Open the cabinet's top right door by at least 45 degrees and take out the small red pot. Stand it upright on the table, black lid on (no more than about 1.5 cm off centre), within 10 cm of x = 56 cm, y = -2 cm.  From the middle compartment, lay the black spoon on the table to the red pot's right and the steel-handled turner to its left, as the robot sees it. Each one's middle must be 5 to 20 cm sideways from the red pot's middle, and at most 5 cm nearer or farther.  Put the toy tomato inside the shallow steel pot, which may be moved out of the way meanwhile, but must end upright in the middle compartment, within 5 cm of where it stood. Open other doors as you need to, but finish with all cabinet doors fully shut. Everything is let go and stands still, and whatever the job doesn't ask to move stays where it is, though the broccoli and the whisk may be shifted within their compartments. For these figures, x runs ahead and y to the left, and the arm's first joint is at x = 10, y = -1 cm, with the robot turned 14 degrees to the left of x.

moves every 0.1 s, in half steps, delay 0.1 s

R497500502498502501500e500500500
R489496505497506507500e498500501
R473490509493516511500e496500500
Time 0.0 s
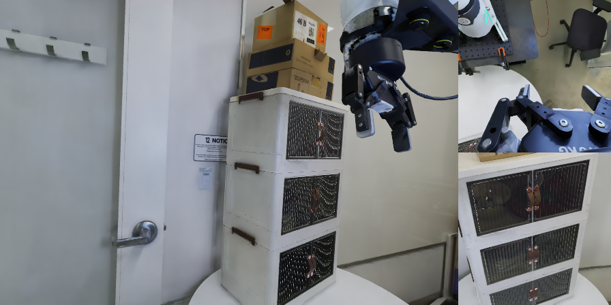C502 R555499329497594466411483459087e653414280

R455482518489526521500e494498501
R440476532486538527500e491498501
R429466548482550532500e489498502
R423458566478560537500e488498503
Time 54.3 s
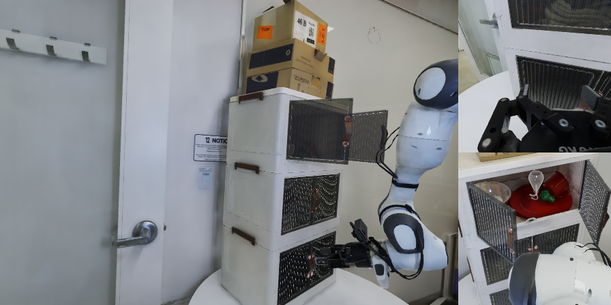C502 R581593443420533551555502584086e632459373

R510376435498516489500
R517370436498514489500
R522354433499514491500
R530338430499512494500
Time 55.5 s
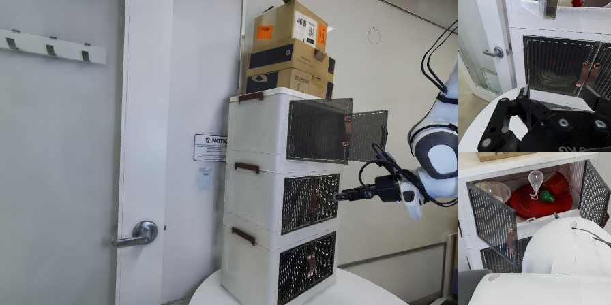C502 R588536428428534561565500576086e635415324

R540356431497506499500
R543340429497506499500
R535378439500506500500
R537378438500508500500
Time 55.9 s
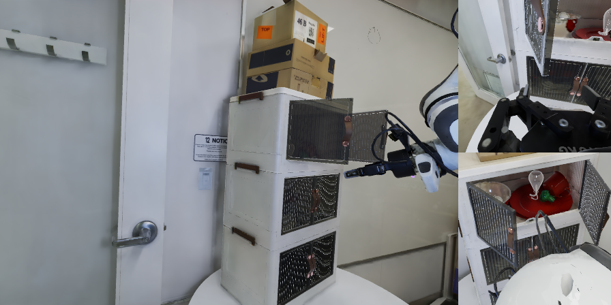C502 R593516423429534561565500576086e637411302

R527424448500506500500
R519456458
R512482469
R509500476
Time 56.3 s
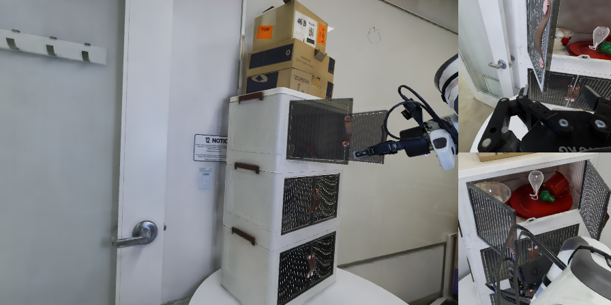C502 R596504419430533563567499575086e638412285

R507506481
R507504484
R506500487
R501496490
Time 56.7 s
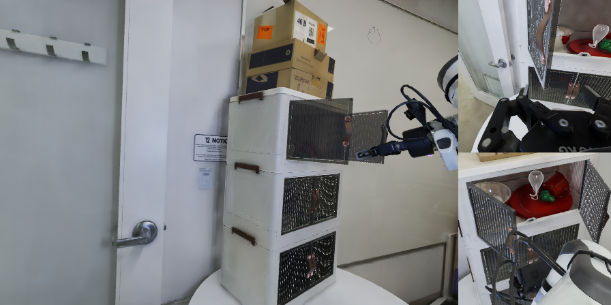C502 R596505417430534563567500574086e638412283

R499496494
R498496497
hold
hold
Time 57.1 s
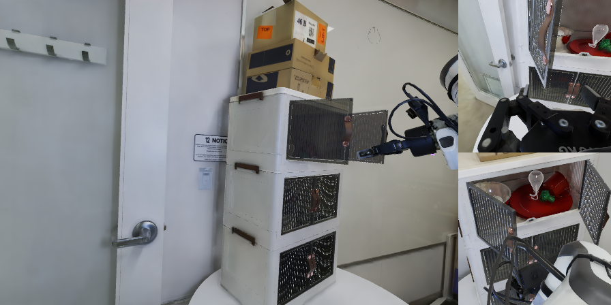C502 R597504416430534564567500574086e639413281

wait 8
R479502522
R455502542
R446502554
R450504568
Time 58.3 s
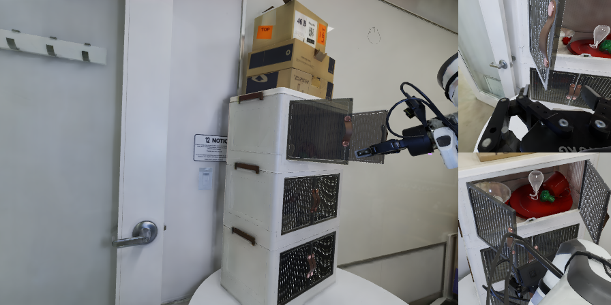C502 R594503417430533563567501574086e639412283

R465508577
R491508581502504499500
R511508580502506499500
R524508581504508500500
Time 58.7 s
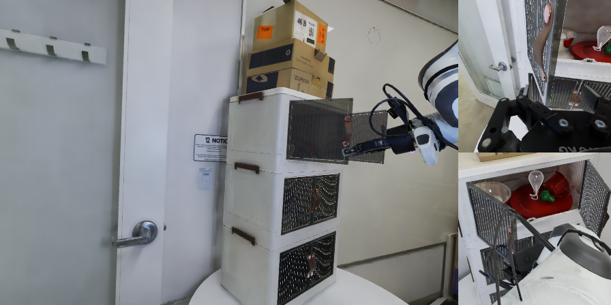C502 R590503424430534562567502574086e638411292

R534506582504510500500
R534504582506510499500
R531502584507510500500
R525502588507510500500
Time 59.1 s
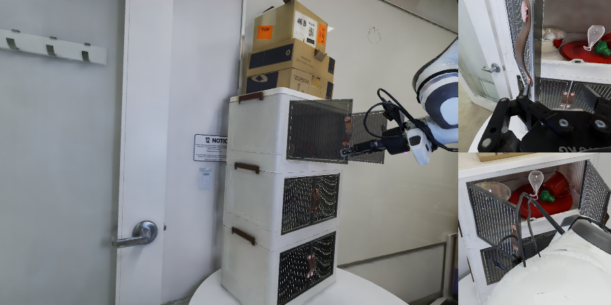C502 R594504433432534565569502572086e637411300

R522502590505512501500
R517504593505512501500
R513504595507512500500
R509506595507512500500
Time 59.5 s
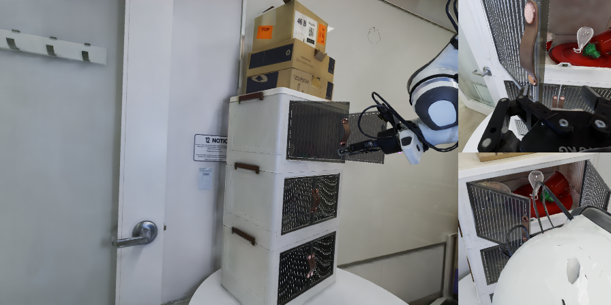C502 R597503443434533568572502569086e637411307

R505506596507512500500
R500506596507512500500
R495506599507512500500
R487506597505514501500
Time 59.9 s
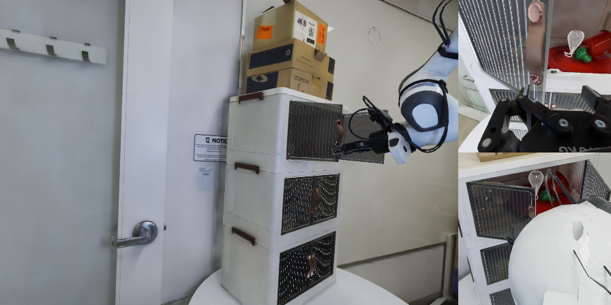C502 R597503454437531572576502566086e636413316

R480508597505514501500
R468508593504512500500
R460508592504512500500
R461508582504510500500
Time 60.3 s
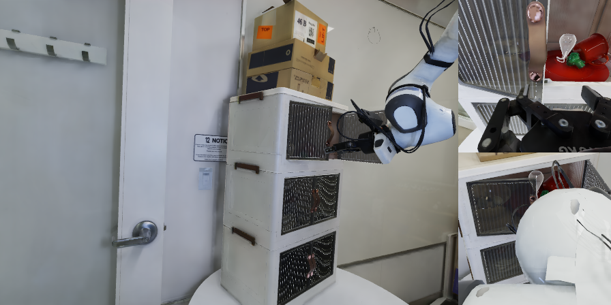C502 R595503465441529575579502561086e635415325

R463508574504508500500
R474510553503506498500
R486508539503504498500
R492506526
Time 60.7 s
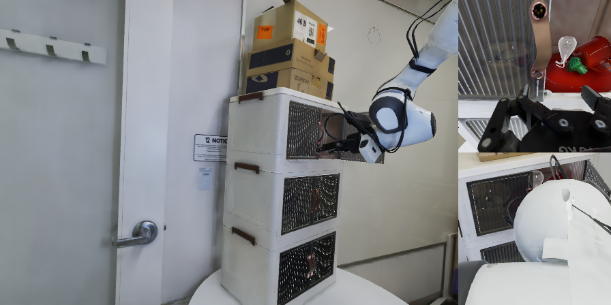C502 R591503472443528577580502559086e633417331

R495504519
R524480490501510497500
R550456463497516495500
R573430435495520496500
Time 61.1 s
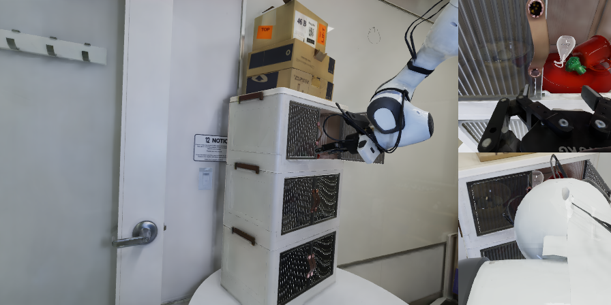C502 R592504473445529578582501558086e633417331

R586410410495520496500
R591404393493520500500
R593408384492520498500
R591412381492518498500
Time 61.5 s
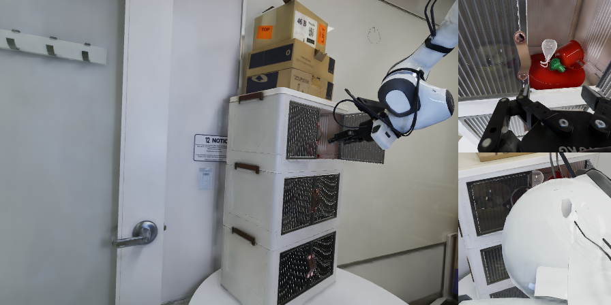C502 R604492465455534582588499548086e635413318

R591416381492518498500
R590420382491518501500
R586422384491518501500
R555448410494510501500
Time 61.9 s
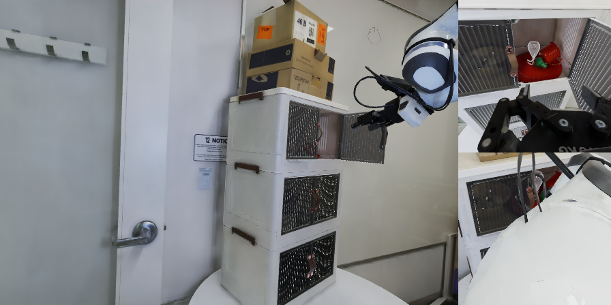C502 R619479452465539585592498538086e637411299

R524474436498504504500
R501498460
R497512476
R495514484
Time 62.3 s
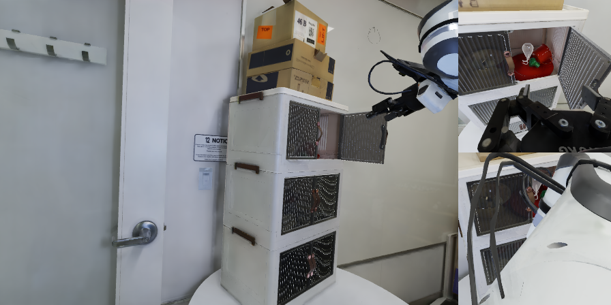C502 R625472444469539586594499534086e640411287

R495510489
R496506490
R496500493
R497496495
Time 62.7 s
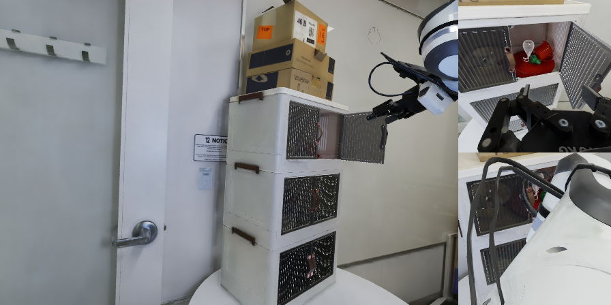C502 R624475443469541586594500534086e640411287

R498494497
R497496499
hold
hold
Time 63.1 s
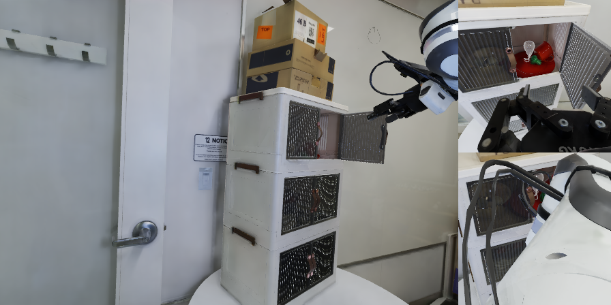C502 R624474442468540586594500535086e640412286

hold
hold
hold
R527492517499506498500
R553484529499512498500
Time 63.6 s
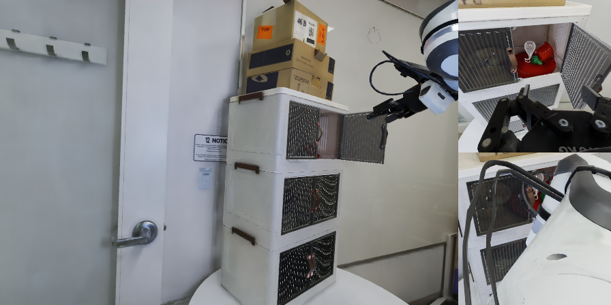C502 R624474442468540586594500535086e641412286

R575474543500516500500
R568476543500516500500
R559478565499516498500
R548482583499516498500
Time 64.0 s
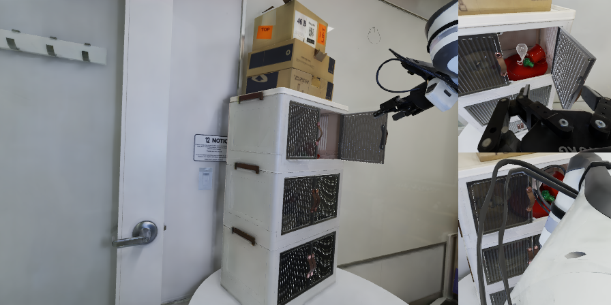C502 R632471445471539587595501531086e641412287

R538488582496514498500
R517496593496512498500
R497502598496508498500
R476504571498504497500
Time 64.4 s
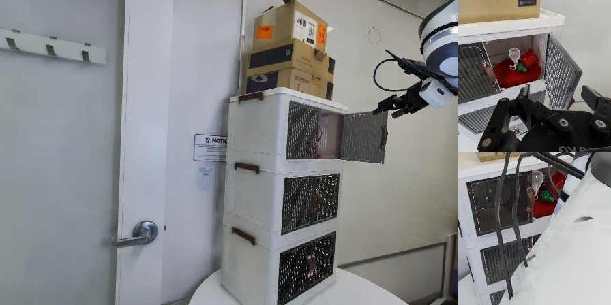C502 R635468453474539588596501528086e640411294

R460506541
R445504513499500498500
R439500495501498497500
R437496489502494496500
